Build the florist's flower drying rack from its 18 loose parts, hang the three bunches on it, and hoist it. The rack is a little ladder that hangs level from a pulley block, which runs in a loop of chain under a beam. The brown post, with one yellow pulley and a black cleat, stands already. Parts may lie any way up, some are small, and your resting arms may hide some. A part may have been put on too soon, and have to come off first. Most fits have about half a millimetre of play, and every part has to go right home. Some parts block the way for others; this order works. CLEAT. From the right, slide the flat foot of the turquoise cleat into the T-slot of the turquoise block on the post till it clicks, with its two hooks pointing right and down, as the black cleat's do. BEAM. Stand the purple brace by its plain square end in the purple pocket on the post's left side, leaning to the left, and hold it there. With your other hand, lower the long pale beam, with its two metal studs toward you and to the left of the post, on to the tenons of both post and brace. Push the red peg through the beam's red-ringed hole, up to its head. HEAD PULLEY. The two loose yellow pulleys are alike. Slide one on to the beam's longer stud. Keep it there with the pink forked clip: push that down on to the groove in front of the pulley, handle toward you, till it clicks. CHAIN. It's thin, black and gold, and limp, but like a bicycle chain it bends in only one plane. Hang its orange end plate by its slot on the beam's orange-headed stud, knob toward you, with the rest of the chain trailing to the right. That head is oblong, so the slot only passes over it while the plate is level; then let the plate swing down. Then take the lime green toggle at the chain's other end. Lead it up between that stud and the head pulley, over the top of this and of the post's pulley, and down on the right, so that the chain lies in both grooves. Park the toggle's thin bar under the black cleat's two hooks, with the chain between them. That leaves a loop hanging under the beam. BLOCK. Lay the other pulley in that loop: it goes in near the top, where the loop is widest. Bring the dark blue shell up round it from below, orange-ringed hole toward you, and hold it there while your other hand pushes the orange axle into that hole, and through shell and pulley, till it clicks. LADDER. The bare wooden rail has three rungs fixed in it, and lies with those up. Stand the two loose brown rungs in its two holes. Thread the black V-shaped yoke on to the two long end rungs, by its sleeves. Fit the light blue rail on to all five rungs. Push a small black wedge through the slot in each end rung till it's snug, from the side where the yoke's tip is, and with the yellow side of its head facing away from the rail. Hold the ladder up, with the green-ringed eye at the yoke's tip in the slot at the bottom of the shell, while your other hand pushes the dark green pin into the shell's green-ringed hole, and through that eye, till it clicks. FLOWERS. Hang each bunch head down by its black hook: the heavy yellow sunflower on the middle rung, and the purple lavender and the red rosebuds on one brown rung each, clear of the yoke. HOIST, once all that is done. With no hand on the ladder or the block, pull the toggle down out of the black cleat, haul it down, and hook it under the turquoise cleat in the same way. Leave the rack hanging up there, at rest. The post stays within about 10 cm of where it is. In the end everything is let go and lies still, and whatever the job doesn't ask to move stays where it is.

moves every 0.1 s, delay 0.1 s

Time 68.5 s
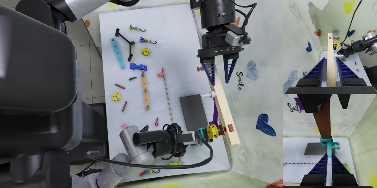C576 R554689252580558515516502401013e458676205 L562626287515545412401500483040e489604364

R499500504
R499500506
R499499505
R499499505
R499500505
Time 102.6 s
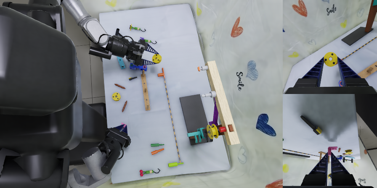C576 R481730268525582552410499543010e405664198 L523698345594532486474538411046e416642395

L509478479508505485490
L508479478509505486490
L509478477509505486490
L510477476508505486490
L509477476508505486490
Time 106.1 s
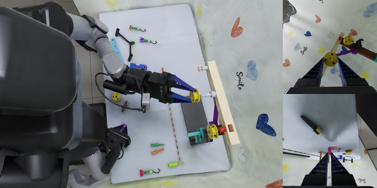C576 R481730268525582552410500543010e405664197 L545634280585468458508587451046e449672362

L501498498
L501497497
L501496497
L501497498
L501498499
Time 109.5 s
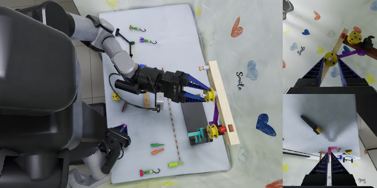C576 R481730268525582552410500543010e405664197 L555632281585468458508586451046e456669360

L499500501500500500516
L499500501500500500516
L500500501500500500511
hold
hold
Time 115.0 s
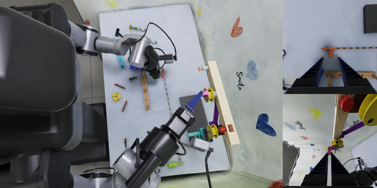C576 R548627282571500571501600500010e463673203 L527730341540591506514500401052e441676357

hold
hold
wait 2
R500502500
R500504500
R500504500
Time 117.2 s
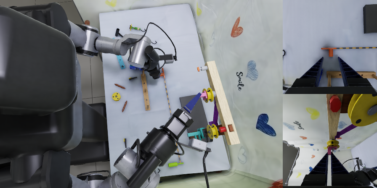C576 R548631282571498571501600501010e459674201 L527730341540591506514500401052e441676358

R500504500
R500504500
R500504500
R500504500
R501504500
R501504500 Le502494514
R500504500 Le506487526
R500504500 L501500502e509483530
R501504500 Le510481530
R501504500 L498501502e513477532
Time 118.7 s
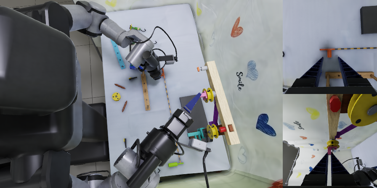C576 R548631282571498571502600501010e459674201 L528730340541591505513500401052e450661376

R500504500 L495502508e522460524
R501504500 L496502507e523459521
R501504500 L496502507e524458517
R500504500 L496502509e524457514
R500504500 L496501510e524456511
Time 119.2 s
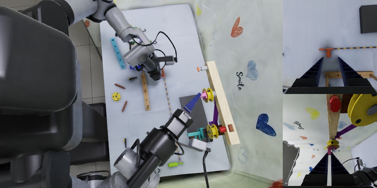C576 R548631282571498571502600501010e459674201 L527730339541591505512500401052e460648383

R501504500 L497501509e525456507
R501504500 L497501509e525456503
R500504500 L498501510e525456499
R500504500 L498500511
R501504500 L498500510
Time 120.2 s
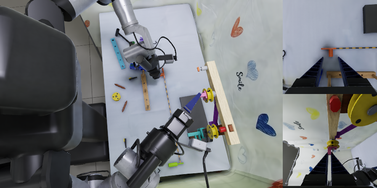C576 R548631282571498571502600501010e459674201 L527730341540591506514500401052e471630384

R500504500
R500504500
R501504500
R501504500
R500504500
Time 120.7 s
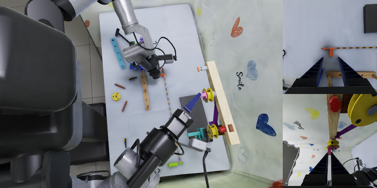C576 R548631282571498571502600501010e459674201 L527730342540591506514500401052e471630384

R500502500500500501514 L502509500500500500489
R500500500500500500512 L504519500500500500489
R500499500500500500509 L502520500500500500492
L502516501
R494498496 L502513501
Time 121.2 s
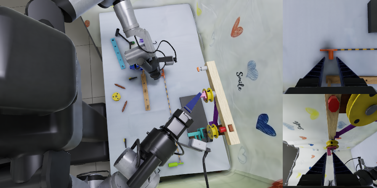C576 R548632282571499571501600501021e459674200 L528736342540591506515500401041e472633382

R490498493 L501510501
R490499493 L501507500
R494499496 L501504499
R495498496 L500502499
R495497496
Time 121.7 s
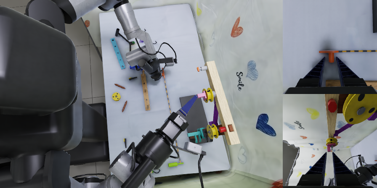C576 R545632280571499571501600500021e455674198 L529740342540591506515500401040e472635381

R495497496 L499502499
R495498497
R495498497
R495498497
R496497497
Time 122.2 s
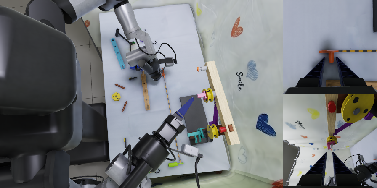C576 R543632278571499571501600500021e453674197 L529740342540591506515500401040e472635381

R497497498
R499498499 L500500500500500500467
L500500500500500500467
L500500500500500500481
L500500500500500500490
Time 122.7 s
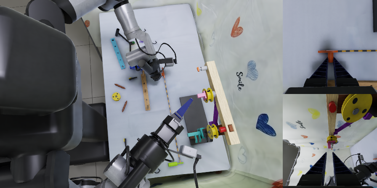C576 R541632278571499571501600501021e452674196 L529740342540591506514500401018e472635381

L500500500500500500490
L500500500500500500490
hold
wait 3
R499502501498501496500 L501485500
R499504503496503493500 L501470500
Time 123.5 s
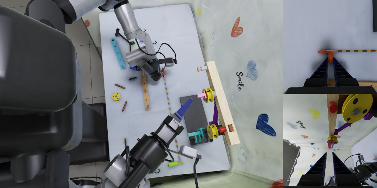C576 R542631277571498570503600500021e451674197 L528739342540592506514500401018e472634381

R498504504498502496500 L504474499
R497505505497502493500 L503474498
R498508505494504488500 L502468500
R497508505497502492500 L505474499
R498508505497503492500 L503474499
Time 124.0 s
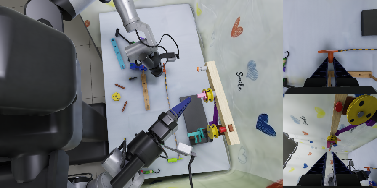C576 R541634279574492567518598491021e445675199 L529726342540591506514500401018e472626385

R499510506494504489500 L502468500
R498509506496502493500 L505474499
R498509505496503492500 L504474499
R498510505494505488500 L502468500
R498510505496503493500 L505473499
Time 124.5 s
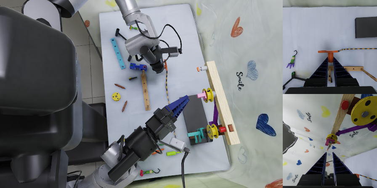C576 R540637281576483562536591481021e439676200 L529713342539592506515500401018e471619387

R498509505496502493500 L504474499
R498509506494504488500 L503468500
R499510505495503493500 L505474499
R499510506496503493500 L504474499
R498509506494504488500 L502468500
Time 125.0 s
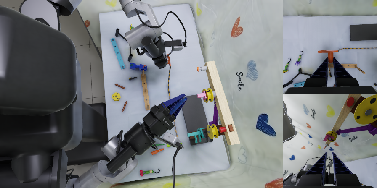C576 R540641283577476559549582470021e435676200 L531700342540592506514500401018e470611388

R498510505496502493500 L506473499
R498509505496503492500 L504475499
R498509506494505488500 L503468500
R499510506496502493500 L505473500
R499509505496502492500 L505474500
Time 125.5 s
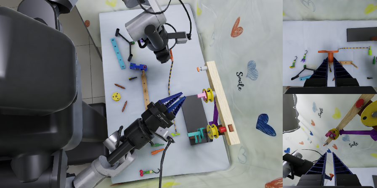C576 R539644285575466557561568459021e434676201 L532685341540592506514500401018e469604388

R498509506493504488500 L503468500
R498509506495503493500 L506473500
R499507506496503492500 L505474500
R498509506494504487500 L503468501
R499509506496503492500 L505473500
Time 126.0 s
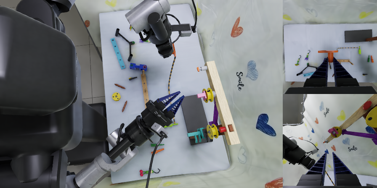C576 R538648287571458556570550449021e435677203 L533673341539592506514500401018e468599388

R499508506496503492500 L504474500
R498508506494504488500 L503467501
R499509505495503492500 L506472501
R499505504498501496500 L505474500
R499502504499501496500 L503468500
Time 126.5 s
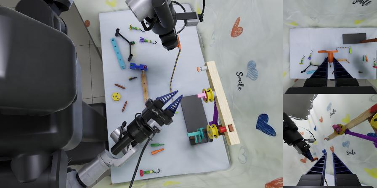C576 R537652289567451555573534441021e436678206 L534659342540592506514500401018e468594387

R499502503 L505473499
R500502503499500499500 L504474499
R500501502 L502468499
R499501502 L504474498
L503475498500499498490
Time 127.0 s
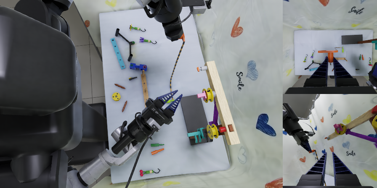C576 R537652290566450555574531440021e437678207 L536645342540591506514500401018e468589385

L502468499
L504473498
Re504499496 L504481492
Re505499496 L503482485
L505488474e510486482
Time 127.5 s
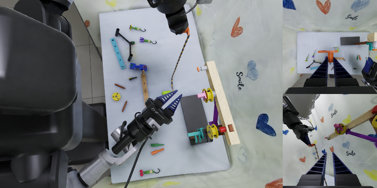C576 R537653290566450555574530440021e437678206 L537634340541591507515501401018e470585381

L505497467e513488479
L502501478
L502501477
L504501470
L503500477
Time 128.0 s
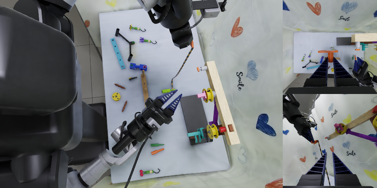C576 R537653290566450556574531440021e438678206 L539633325541591506515500401018e476582372

L503500479
L504502471
L502501477
L503500480
L504501477
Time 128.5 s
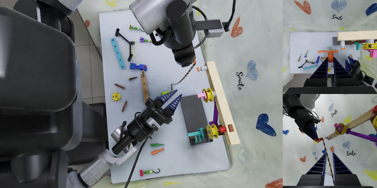C576 R537653290566450556574530440021e438678206 L540634313541591506515500401018e482581363

L503501476
Re504499496 L502499488
Re505499496 L502499490
L502500489
L501500488
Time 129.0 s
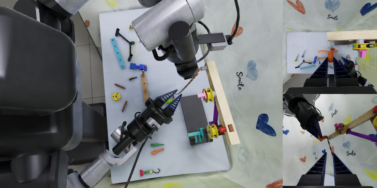C576 R537653290566450556574530440021e439678205 L541635304541591507515500401018e486581356

L502499490
L502499492
L501499494
L501499495
L501498495
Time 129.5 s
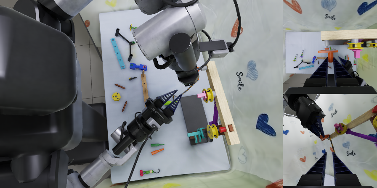C576 R537653290566450556574531440021e439678205 L542636300541591507515500401018e487581352

L501498495
L501499494
L501499496
L501499499
hold
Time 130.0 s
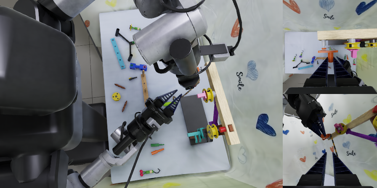C576 R537653290566450556574530440021e439678205 L542636298541591507515500401018e487581350

hold
hold
hold
hold
hold
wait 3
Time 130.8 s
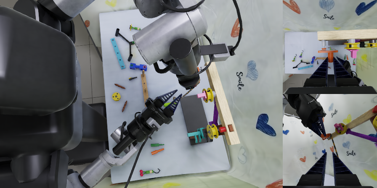C576 R537653290566450556574530440021e439678205 L542636298541591506515500401018e487581350

hold
hold
L501500499499499502490
L502500498498498504490
L500501498499498503490
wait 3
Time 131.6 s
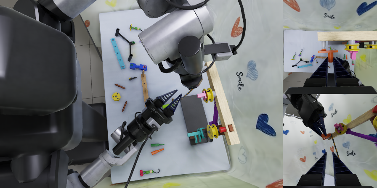C576 R537653290566450556574530440021e439678205 L543636298538592506518499402018e488581348

hold
hold
hold
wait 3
L501500500
L503500500
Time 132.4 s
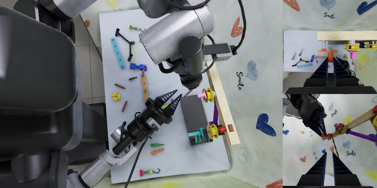C576 R537653290566450556574530440021e439678205 L543636297538592506518499402018e488581348

L504500501
L505500501
L505500501
L505500501
L505500501
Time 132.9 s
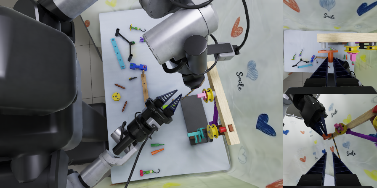C576 R537653290566450556574530440021e439678205 L544636298538592506517499402018e488582347

L506500501
L504501501
L502501501
hold
hold
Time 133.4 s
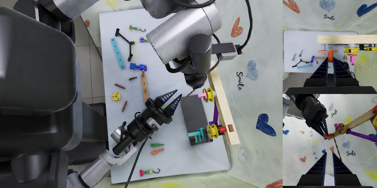C576 R537653290566450556574530440021e439678205 L546636298538592506517499402018e488582347

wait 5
L502500500
L503500501
hold
hold
hold
hold
L500500497
L500500495
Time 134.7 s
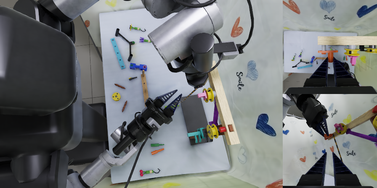C576 R537653290566450556574530440021e439678205 L547636298538592506518499402018e489582347

L500501495503501500490
L500502498506500501490
L499502499509500502490
L499503500510500502490
L500502499506500501530
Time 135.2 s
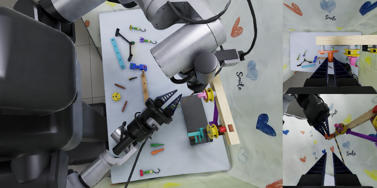C576 R537653290566450556574530440021e439678205 L547637297537592516517510402018e489582340

L500500500501500500530
L500499501500500500521
hold
hold
hold
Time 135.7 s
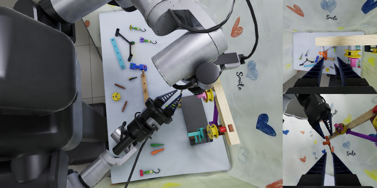C576 R537653290566450556574530440021e439678205 L547637297536591518517513402047e490581337

hold
hold
hold
hold
hold
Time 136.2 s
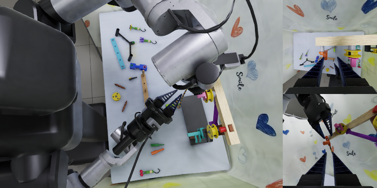C576 R537653290566450556574530440021e439678205 L547637297536591519517513402047e490581337

hold
hold
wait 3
R499509491500503500500 L492497498
R498518482499505500500 L484493496
R497530472499507502500 L479496494501505500500
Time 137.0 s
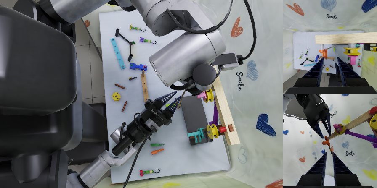C576 R536654288567449554572530438021e437677204 L544636297536592519517513402047e489581338

R496535465499509502500 L476501494503511500500
R495539463498510502500 L477514495506521500500
R495539464498509502500 L480524496508529499500
R495539464499509503500 L483529499509531499507
R496538464499509503500 L484528500510532500507
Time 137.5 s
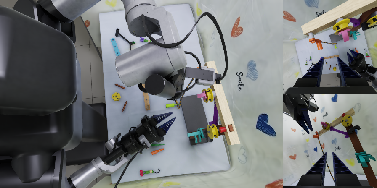C576 R534672270576452544561531427021e429676203 L534642293542590513483522404048e489581344

R497527474499507502500 L486528502511531500507
R498517485499504501500 L488527503511530500500
R499509492e502499497 L490528504511530500505
R500506494500502501500 L492528505511530500500
R500503499 L493529506512530500505
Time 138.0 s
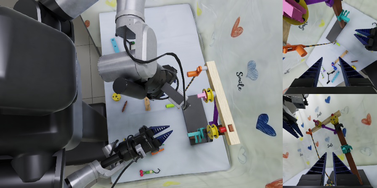C576 R532682260581454537554531422021e426675203 L528656294548587505434540436058e489586351

L495529506512530500500
L496530505512530500506
L497531506513529500500
Re503499495 L498533506514529500505
Re504499494 L500534505514528500500
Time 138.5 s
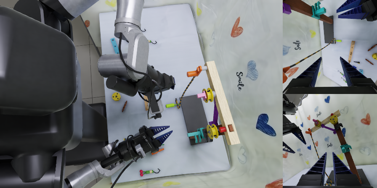C576 R532683260581455537553531421021e426675203 L527670295550587497413550494066e490592357

L501536504514528500505
L501538502514528500500
L502540502515528501505
L505542501516527501500
L508545499517527501505
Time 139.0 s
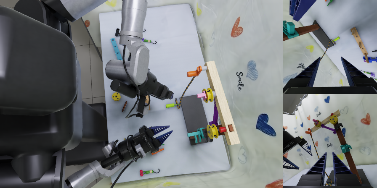C576 R532683260581455537553531421021e427675202 L528689296548587494427544553073e492599356

L508547497517527502500
L510549495517525502505e508531480
L511550494518525502500e507537477
L509553491517523504505
L511552490517522504500
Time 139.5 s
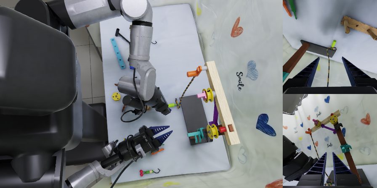C576 R532683260581455537553531421021e427675202 L533714292543590500465517592080e496612344

L509536494512514502500
L507521498506507501500
L504512499504504501500
Re503499495 L501508500502502501500
Re503499495 L500504500
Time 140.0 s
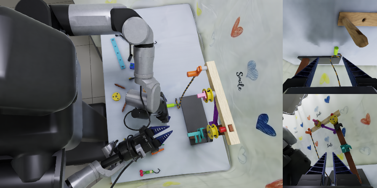C576 R532683260581455537553531421021e427675202 L536728289541591506484500599083e496621332

L499502501
hold
hold
hold
hold
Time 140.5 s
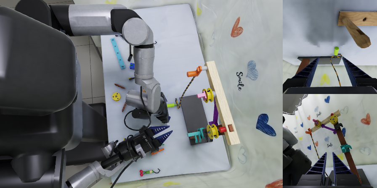C576 R532683260581455537553531421021e428675201 L536729289541591506485500599083e496621332

hold
hold
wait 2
L502509501
L504517501
L505515502
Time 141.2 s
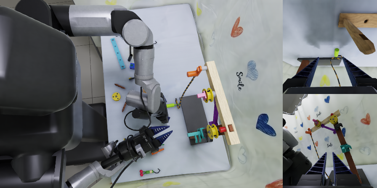C576 R532683260581455537553531421021e428675201 L536732289540592506485500599083e496623332

L505511502501500498500
L504510501
L502509501
L504506501
L503503501e498508504
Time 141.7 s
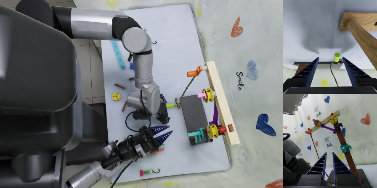C576 R532683260581455537553531421021e428675201 L537737289541591507485500599083e495628330

L503504501e498508504
L503505501
L504505501
L503504501
L503502501500500500472
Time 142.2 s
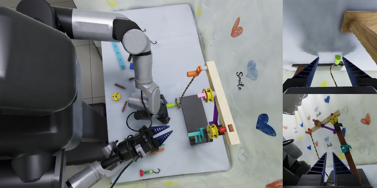C576 R532683260581455537553531421021e428675201 L538740289541591507485500599083e494631330

L502500500500500500472
L502499500500500499485
hold
hold
hold
